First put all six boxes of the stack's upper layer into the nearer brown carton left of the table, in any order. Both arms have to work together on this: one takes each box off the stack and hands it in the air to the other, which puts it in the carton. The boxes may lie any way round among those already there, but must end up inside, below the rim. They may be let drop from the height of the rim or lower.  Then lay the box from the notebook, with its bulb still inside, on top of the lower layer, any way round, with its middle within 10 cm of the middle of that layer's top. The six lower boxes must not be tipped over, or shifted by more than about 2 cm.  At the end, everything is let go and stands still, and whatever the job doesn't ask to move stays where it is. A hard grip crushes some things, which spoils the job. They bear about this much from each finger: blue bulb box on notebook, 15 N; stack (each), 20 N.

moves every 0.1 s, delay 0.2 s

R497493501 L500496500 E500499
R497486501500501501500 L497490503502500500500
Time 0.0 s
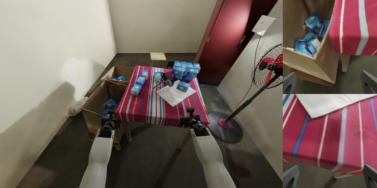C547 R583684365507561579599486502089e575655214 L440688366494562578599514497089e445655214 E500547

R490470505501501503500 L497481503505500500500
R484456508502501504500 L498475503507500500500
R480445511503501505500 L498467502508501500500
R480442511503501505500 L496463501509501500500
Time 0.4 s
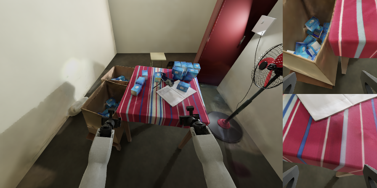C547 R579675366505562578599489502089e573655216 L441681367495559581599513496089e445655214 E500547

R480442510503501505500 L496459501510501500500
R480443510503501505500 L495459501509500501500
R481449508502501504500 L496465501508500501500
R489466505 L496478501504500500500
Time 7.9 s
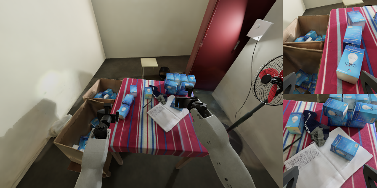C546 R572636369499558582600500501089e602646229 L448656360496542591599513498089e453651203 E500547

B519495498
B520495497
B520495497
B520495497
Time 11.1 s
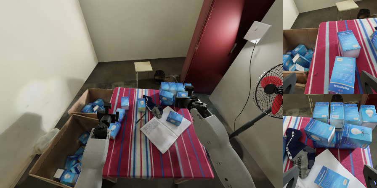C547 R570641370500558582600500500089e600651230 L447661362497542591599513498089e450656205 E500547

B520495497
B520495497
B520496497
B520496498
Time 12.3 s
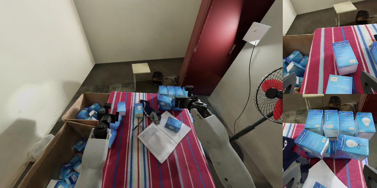C546 R575640374499558582600500501089e606650234 L451660364496542591599513499089e456655207 E500547

B520495497
B520495497
B520495497
B520495498
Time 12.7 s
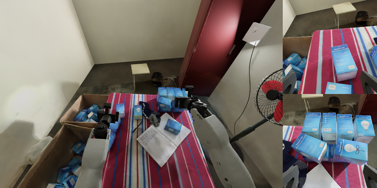C547 R570640370499558582600500501089e600650230 L446660361496542591599513498089e451655204 E500547

B515496499
B510497499
B506498499
hold
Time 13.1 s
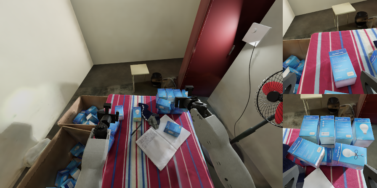C547 R569641370500558582600500500089e598651229 L445661362497542591599513497089e448656205 E500547

hold
hold
hold
E500552
E500552
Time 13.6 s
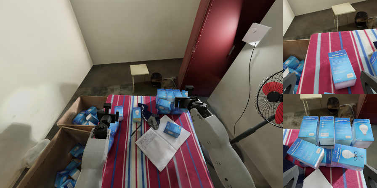C547 R569641369500558582600500500089e598651229 L445661361497542591599513497089e448656204 E500549

E500522
hold
hold
R500501501500497500500 L501499498500500497500
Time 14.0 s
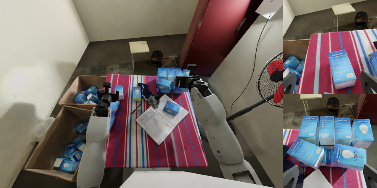C557 R571636368501558582600500499089e598645227 L447655362498542591599513496089e448651205 E500557

R499502502499495500500 L502498496500501495500
R502505505497490498500e547479512 L505496490500501490500
R502509507496486496500e562469518 L508496485500502486500
R504509511495481495500e574458524 L512497482501503483500
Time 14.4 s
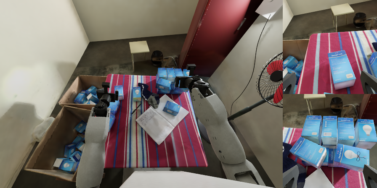C557 R569637368496559581600501504089e604643229 L447654361501541591600508495089e449650204 E500557

R509510513495479494500e577450529 L513497481501503482500
R510511514494477493500e575443532 L511497480500502482500
R510512515494475493500e571438535 L512495480500502481500
R510513515493474493500e564435537 L512495480501503481500
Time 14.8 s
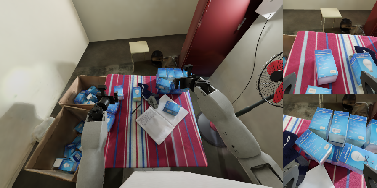C557 R567641371481563575597499525089e622633235 L451652354515538591598483491089e454650198 E500557

R514512516493475493500e555435539 L512496480501503482500e509496482
R517510518494475493500e545437539 L511497480500503482500e506496481
R517508519494475493500e535442539 L510496480500503482500
R515509518494474493500e525447540 L508496481501502482500
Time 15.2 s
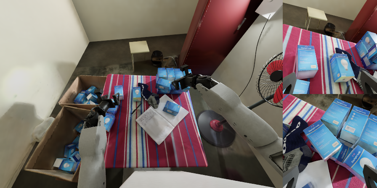C557 R567650374465569563586498550089e638622246 L458653348529531591589457486089e462653193 E500557

R513510518494474493500e517452540 L512496481501502482500
R512509518493473493500e509456542 L513497480500503482500e500494480
R511509519493472493500e502460543 L512495480500503481500e493494479
R510510520493473494500e495465544 L508497479500503483500
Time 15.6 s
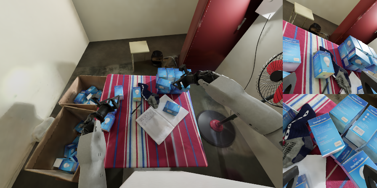C557 R567655377455575549571498570089e644610256 L462651341539520590574435483089e466652187 E500557

R508511520494473494500e489471544 L508497480500503484500
R504513520495479494500e484480538 L508496484500502486500e494494483
R497512518497485496500e482490531 L508498488500501489500e486494484
R491507515499492498500 L505499491500502493500
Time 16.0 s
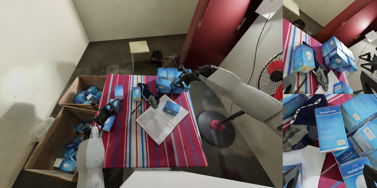C557 R570661380449581529550501587089e643603266 L465649334546510588556419480089e465650181 E500557

R490504509500496500500 L499499493500501496500
R494505504 L501498495500501496500
R498506502 L502499496500500497500e485496493
R497505502 L502500497500500497500e481496492
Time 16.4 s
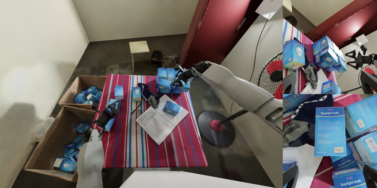C557 R566664385447581524542501591089e638602273 L466648331548506587550416479089e462649177 E500557

R497506502 L502501496
R496507502 L499500497500501499500
R494507502 L500499497
R497504501 L501499498
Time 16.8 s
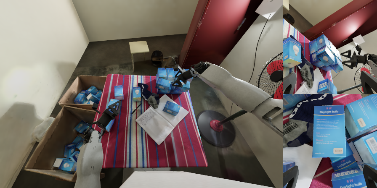C557 R566666385447582524543501590089e637602274 L467648330549505587547414479089e458648175 E500557

R499502501
Le495498498
Le495498498
hold
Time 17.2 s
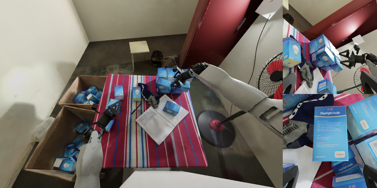C557 R565667386447582524542501591089e635603274 L467648330549504587546414478089e458648175 E500557

hold
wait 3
R496504501
R492509502
R486518504
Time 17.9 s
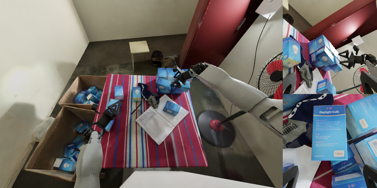C557 R565667386448582524543501590089e634604275 L467648329549504587546414478089e458648175 E500557

R483522504
R485519503499499499500
R487514502
R490510504
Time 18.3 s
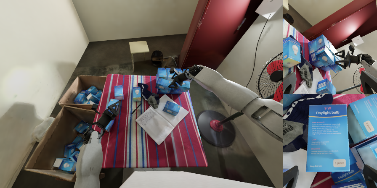C557 R560675388448582524542501591089e630606277 L467648329549504587545414478089e458648175 E500557

R492510504
R494508503
R495505503
R496503502
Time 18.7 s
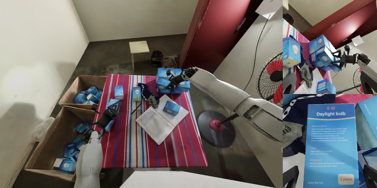C557 R557680389448582523542501591089e626608279 L467648329549504587545414478089e458648175 E500557

R497504501
R496505501
R496506502
R496505501
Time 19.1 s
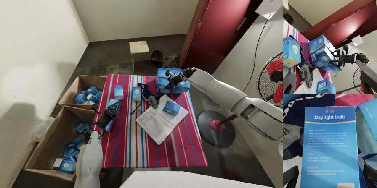C557 R556681390448582524542500591089e624609279 L467648329549504587545414478089e458648175 E500557

R497502500500500501495
R499499500500500500495
R501499500500500500495
R501498501500500500495
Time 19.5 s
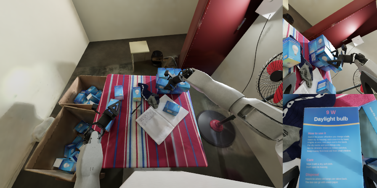C557 R554683390448582523542501591084e622610280 L467648329549504587545414478089e458648175 E500557

R501499500500501500495
R501499500500501500495
R500499500500500500495
R499499499500500500495
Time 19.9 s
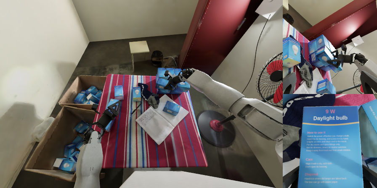C557 R555683390448582524542500591077e622610280 L467648329549504587545414478089e458648175 E500557

R499498500500500500495
R500499500500500500495
R500499500500500500495
R500499500500500500495
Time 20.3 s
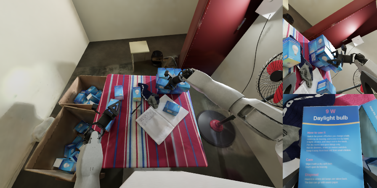C557 R555683390448582524542500591069e622610280 L467648329549504587545414478089e458648175 E500557

hold
hold
hold
hold
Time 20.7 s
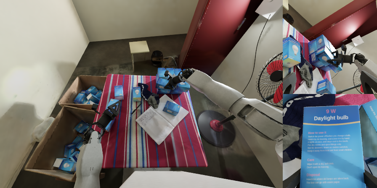C557 R555683390448582524542500591066e623610280 L467648329549504587545414478089e458648175 E500557

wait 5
R500495500500500500495
R500491500500500500495
R497478498501500502495 L500500499
R495468496502500504508
R489464492503500507500 L501500499
R485468488504500508500
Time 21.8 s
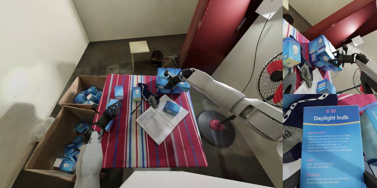C557 R552677388446581524541501591065e625609278 L467648329549504587545414479089e458648174 E500557

R484476486503500507500
R479488479502499506500
R474492477502500506500 Le494498499
R469492475502500506500 L501499500e494498499
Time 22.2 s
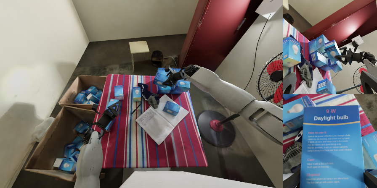C557 R546666385439574529542500591065e629610274 L467648329549504587545414479089e457648174 E500557

R469493476502499506500 L501500500500500499500
R469495476502499506500
R469495476502500506500e494518485
R478496482501499504500e495514488
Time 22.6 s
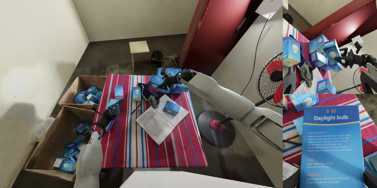C557 R535663376434568531542500591065e630614269 L467648329549504587545414478089e456648174 E500557

R475499481501499504500
R473498480502500504500 L501499500
R468492477502500506500
R475495481501499505500
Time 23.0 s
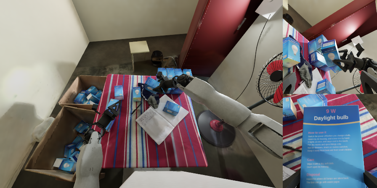C557 R526662370430563534543499590065e628619265 L467648329549503587545413478089e456648174 E500557

R476496482501499505500
R474494482502500505500
R468492478503499506500 L501500499
R474493483502499505500
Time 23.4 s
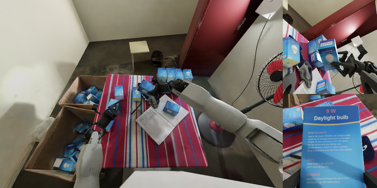C557 R516661363427559535543500590065e626623261 L468648329549503587545413478089e456648174 E500557

R474495482501499505500
R473495481502500505500
R468493477503500506500
R475494481501499505500
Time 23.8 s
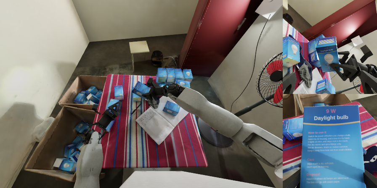C557 R506659356423553536543500590065e623627258 L468648329549503587545413478089e456648174 E500557

R478494484501499504500
R481495487502500504500e489511490 L501499500
R482493489502500504500e489511490
R482495487501499504500
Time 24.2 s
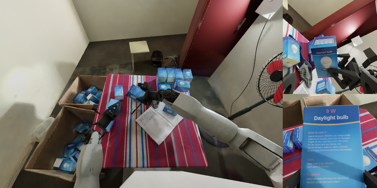C557 R498658350420548537542500591065e620631255 L468648329549503587545413478089e456648174 E500557

R484497487501499503500
R489497492
R491497494
R492496495501500502500
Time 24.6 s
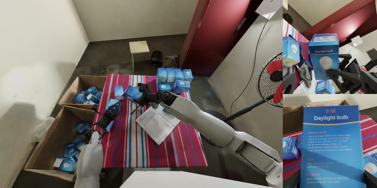C557 R492658346419545537542501591065e617634253 L468648329549503587545413478089e456648174 E500557

R492495495
R492495496 L500500500
R492497495501500502500 L501500500
R494497496
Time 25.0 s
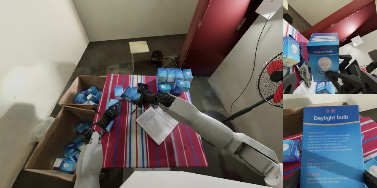C557 R490657345418543537542501591065e616635252 L468648329549503587545413478089e456648174 E500557

R497498497
R499497499
R499497500
R499497501
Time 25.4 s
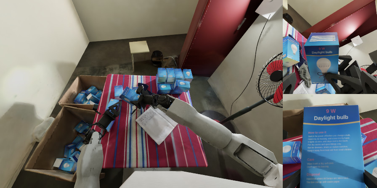C557 R488657343417542537542501591065e615636251 L468648329549503587545413478089e456648174 E500557

R499497501
R499498501
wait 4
L502502507
L505504515
L511506525
L512502531
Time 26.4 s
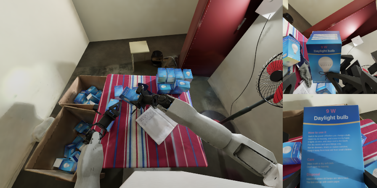C557 R488656343417542538542501591065e615636251 L469652330549505587544413480089e457648176 E500557

L510498527
L508497522
L508498519
L508498516
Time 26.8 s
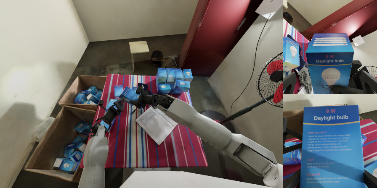C557 R488656343417542538542501591065e615636251 L473652340549504587545413479089e458651184 E500557

L507497514e498502513
L504496512e496501511
L502498508
L501497507
